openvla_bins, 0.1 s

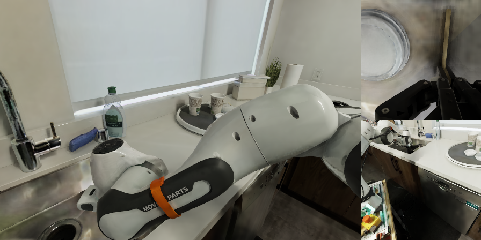R -175 373 533, -3 92 40, 68 31 -66, 4. Camera 420, 5 -91 -42

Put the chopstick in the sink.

128 128 128 128 128 128 64
